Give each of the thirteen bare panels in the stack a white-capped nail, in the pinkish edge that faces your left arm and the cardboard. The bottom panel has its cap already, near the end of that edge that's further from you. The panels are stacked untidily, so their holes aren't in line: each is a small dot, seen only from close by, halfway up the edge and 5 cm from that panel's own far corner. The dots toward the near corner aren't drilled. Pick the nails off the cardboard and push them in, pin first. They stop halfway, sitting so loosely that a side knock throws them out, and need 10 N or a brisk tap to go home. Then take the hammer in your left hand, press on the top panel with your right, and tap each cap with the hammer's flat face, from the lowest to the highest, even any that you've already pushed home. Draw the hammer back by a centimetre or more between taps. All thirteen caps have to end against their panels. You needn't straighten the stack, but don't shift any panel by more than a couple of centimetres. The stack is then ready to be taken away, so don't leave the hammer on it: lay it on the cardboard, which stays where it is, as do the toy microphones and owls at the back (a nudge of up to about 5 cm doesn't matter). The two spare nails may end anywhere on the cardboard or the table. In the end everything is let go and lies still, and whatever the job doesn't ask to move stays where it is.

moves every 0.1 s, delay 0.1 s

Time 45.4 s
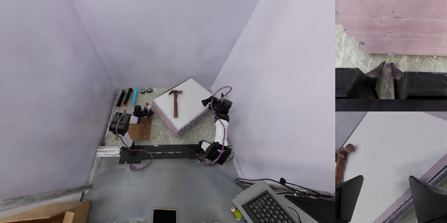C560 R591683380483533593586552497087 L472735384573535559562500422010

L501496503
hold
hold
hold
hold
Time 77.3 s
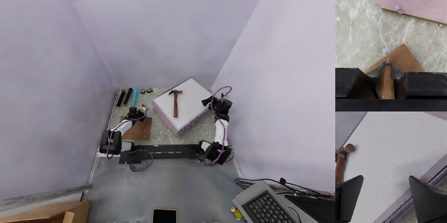C560 R591683380483533593586552497087 L457728370552557563576503435010

L530476530526518483500
L527492524520516484500
L526499520516514485500
L523503516510511488500
L520505511506508492500
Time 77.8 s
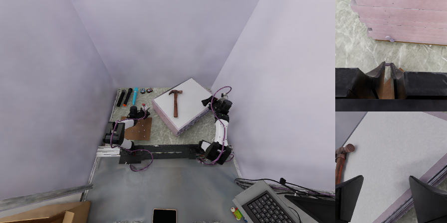C560 R591683380483533593586552497087 L465732377569539561565501424010

L520499512505506495500
L522494514505504496500
L522489516506503497500
L519484520507502497500
L512482522508500498500
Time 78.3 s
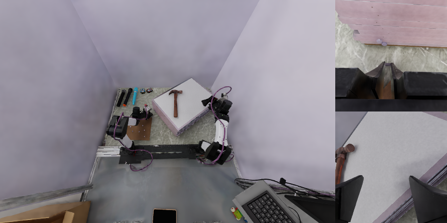C560 R591683380483533593586552497087 L471736378573538556562497421010

L508484520508499498500
L507486517507499498500
L506488515506500498500
L505487514506500498500
L505486514507500498500
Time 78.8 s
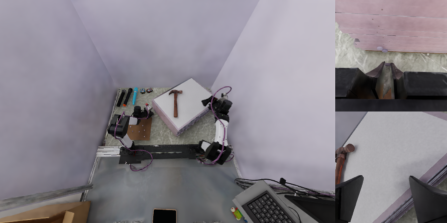C560 R591683380483533593586552497087 L472735380573537557562498422010

L504486513507500499500
L504486513507500499500
L504488512506500499500
L503492508504500499500
L501497503
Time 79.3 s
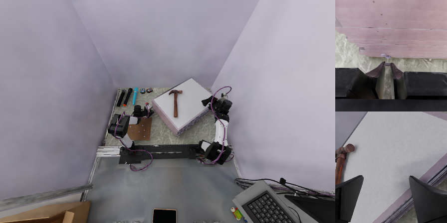C560 R591683380483533593586552497087 L473732383574533559562502422010

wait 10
L502501500
L504501502
L504501502
L503500502
L501500503
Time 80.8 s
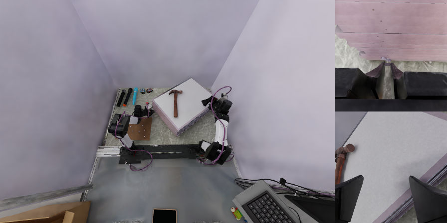C560 R591683380483533593586552497087 L474732383574533559562501421010

L501499503
L501499503
L501499503
L501499503
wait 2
L500502499
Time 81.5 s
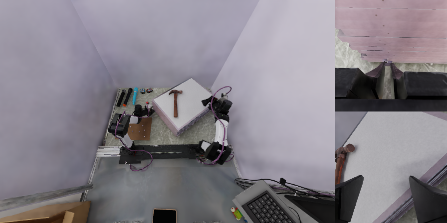C560 R591683380483533593586552497087 L474731385574532559562502422010

L500502499
hold
hold
hold
hold
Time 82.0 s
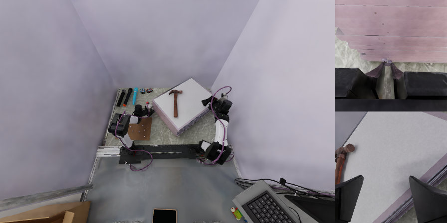C560 R591683380483533593586552497087 L474732384574533559562501422010

L502499501
L504500503
L504499503
L502500503
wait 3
L504500504500500500490
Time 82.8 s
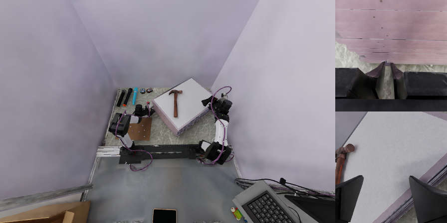C560 R591683380483533593586552497087 L475732385574533559562501422010

L508500506
L510501508
L512500509
L511500508
L508501506
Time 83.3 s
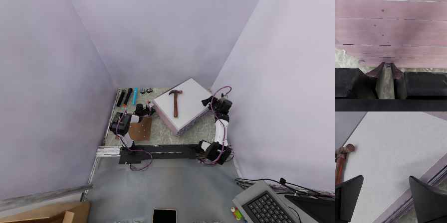C560 R591683380483533593586552497087 L477732386574533558562500421010

L508500506
L508500506
L508500506
L508500506
L508500506
L508500506
L508500506
L508500506
L508500506
L508500506
L508500506
L506500504502500501514
L504500503502500501510
L504500503502500501509
L507501500
L505499496501503500500
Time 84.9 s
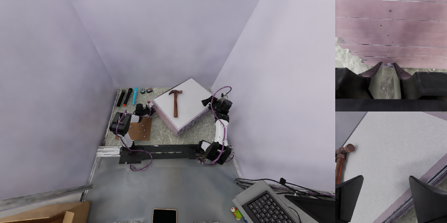C560 R591683380483533593586552497087 L476732387573533560564501423020

L503498493501504500500
L484497489499495503500
L466496485496486505500
L454492475492473509500
L449489469489463511500
L453490466484457511500
L456497463480454510500
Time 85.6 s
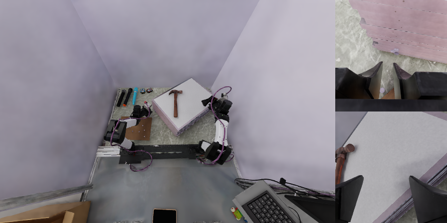C560 R591683380483533593586552497087 L465724381552541575581503442020

L459507460475454508500
L456511459473452507500
L457507462474452505500
L458500464477452503500
L459500462477451500500
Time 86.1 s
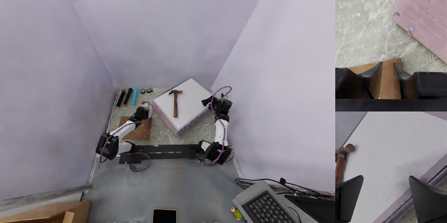C560 R591683380483533593586552497087 L457723369512564576599498486020

L459502459476451498500
L460504456474450496500
L460507454473450494500
L460512452472450492500
L458514450472450490500
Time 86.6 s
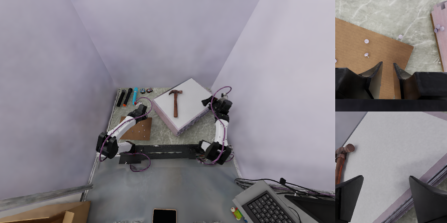C560 R591683380483533593586552497087 L448721358483583553591493540020

L459513450473450488500
L465513450475451484500
L469513451478453481500
L473513452480454478500
L472515457486455478500
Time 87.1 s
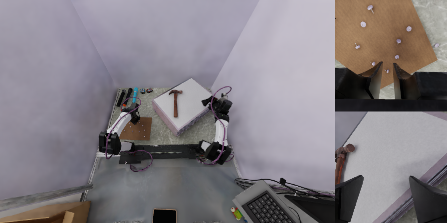C560 R591683380483533593586552497087 L432725346479596517550495587020

L473518460490457478500
L478525465494466483500
L484529473497476488500
L496531478496488492500
L503532482496495495500
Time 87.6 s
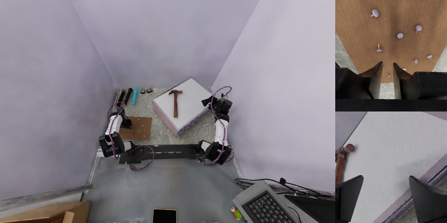C560 R591683380483533593586552497087 L422733336492600504507497600020

L505525485496498496500
L505521485495499497500
L503514487495499497500
L502510488496499498500
L502508487496499498500
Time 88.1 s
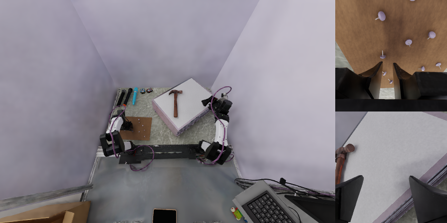C560 R591683380483533593586552497087 L423738335495600503506497600020

L502507487496499498500
L503507486495499498500
L503507486495499498500
L503506487496499499500
L502504491497500499500
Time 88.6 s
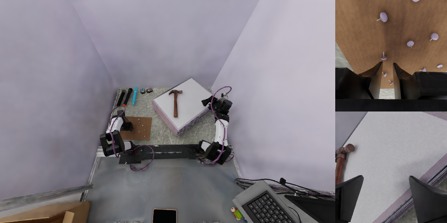C560 R591683380483533593586552497087 L423739334495600501506499600020

L501501495
L500499498
L500499498
L500499498
hold
hold
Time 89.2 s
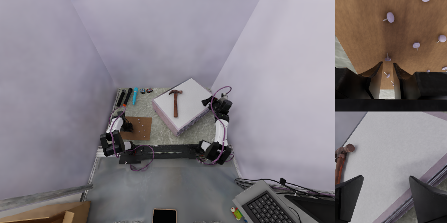C560 R591683380483533593586552497087 L423740332496600500505501600020

hold
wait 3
L499504502
L499510503
L499511503
L499513503
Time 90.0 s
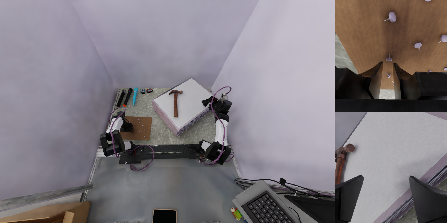C560 R591683380483533593586552497087 L423741332496600499505501600020

L499510503
L499507504
L499505504
L499505503
L499505502
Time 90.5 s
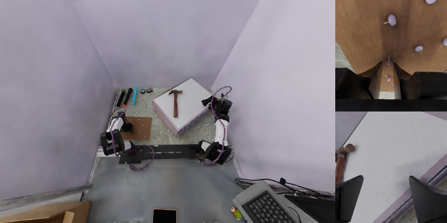C560 R591683380483533593586552497087 L423742332496600499505501600020

L499505502
L499504502
L499502502
hold
hold
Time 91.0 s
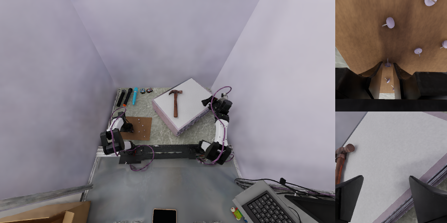C560 R591683380483533593586552497087 L423743333496600500505501600020

hold
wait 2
L501500499500499500494
L501500499500499500494
L500500499500499500490
L500500500500499500492
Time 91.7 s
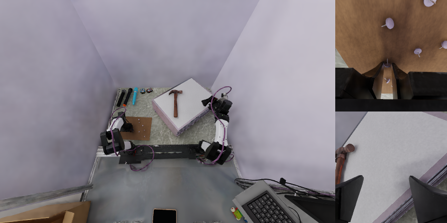C560 R591683380483533593586552497087 L423743333496600500505501600013

L500500500500500500493
L500499500500500500494
L500500500500500500495
L500499500500500500495
L500499500500500500504
hold
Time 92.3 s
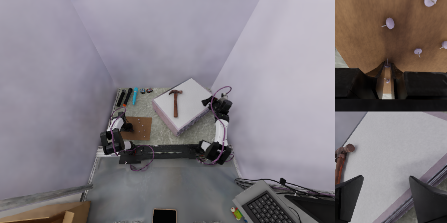C560 R591683380483533593586552497087 L423743333496600500505501600010

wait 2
L501495499
L501490497499502500500
L500484498500516500500
L498478501501530501500
L497480507503548502500
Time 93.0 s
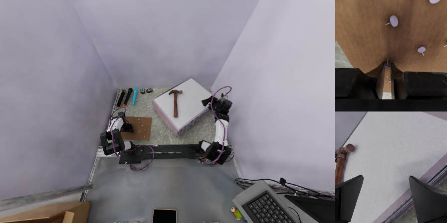C560 R591683380483533593586552497087 L423742331496600498513502599010

L497485510503562502500
L499494511503559502500
L501501514503552502500
L500508512502535501500
L500512511502522501500
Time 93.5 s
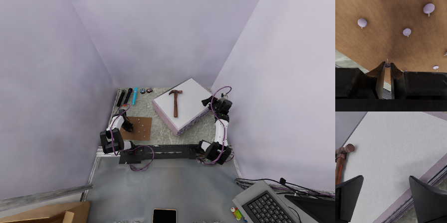C560 R591683380483533593586552497087 L423740332496600501566502575010

L500511508502512501500
L501511503501507500500
L502509501500505500500
L501508501500503500500
L501505503
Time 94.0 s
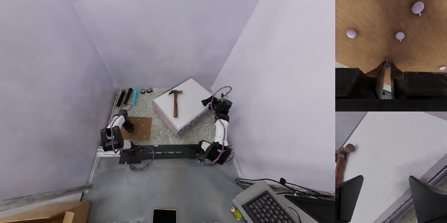C560 R591683380483533593586552497087 L423743333496600501572502570010

L501504503
L501503503501503500519
L501503502500503500519
L501503502500502500516
L501502501
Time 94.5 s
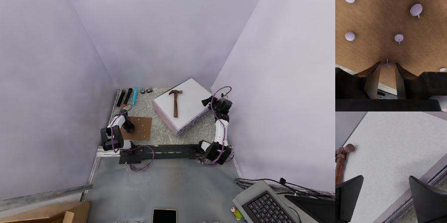C560 R591683380483533593586552497087 L423744333496600502573501568028

hold
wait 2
L501495499
L501489497
L498478499501498502500
L495468502502497505500
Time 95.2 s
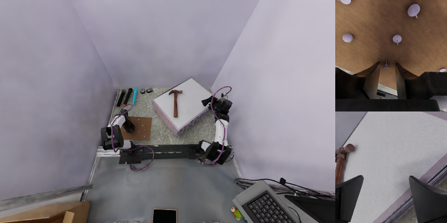C560 R591683380483533593586552497087 L423744333496600501573502568028

L492462505513493516500
L488462507524490527500
L491468498531489534494
L493476489534488536494
L496484492534488532494
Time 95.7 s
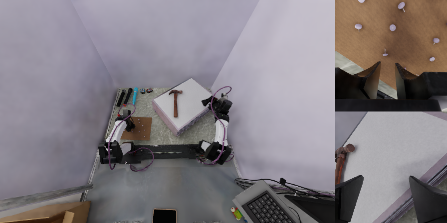C560 R591683380483533593586552497087 L425732333473592529574501567023

L496486499535489528500
L497496508528493519500
L498506513522497513500
L490514511513495509500
L485516509509494506500
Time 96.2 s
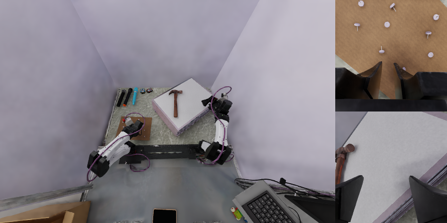C560 R591683380483533593586552497087 L428736331456574552578502563022

L485510507506493505500
L487505506505494504500
L490498507505495504500
L491496507505496503500
L492495506504496503500
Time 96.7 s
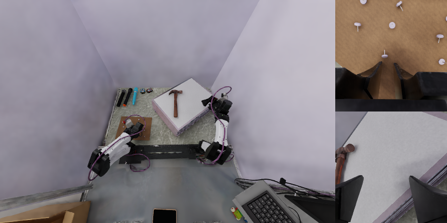C560 R591683380483533593586552497087 L427740331454573551576502565022

L492495505504496504500
L493494504504497503500
L493494504504497503500
L494494504504497503500
L495496503503498502500
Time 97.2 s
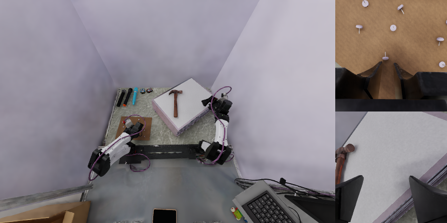C560 R591683380483533593586552497087 L425740332452571552575502567022

L497497502
L499499501
hold
hold
hold
